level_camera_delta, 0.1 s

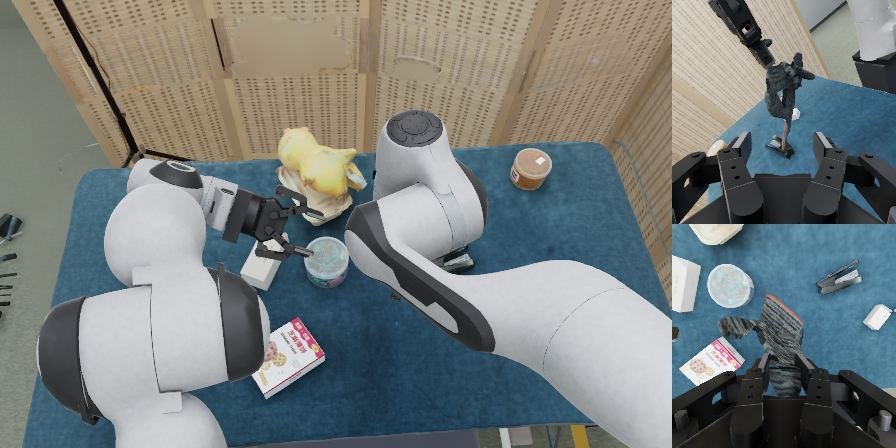R 88 870 443, 0 100 1, 100 0 -6, 26. L -59 920 498, 93 34 -17, -34 54 -77, 60. Camera 1181, -1 87 49, 100 2 0

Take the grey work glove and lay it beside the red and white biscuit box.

R500500500500500500474 L524531508498516481501
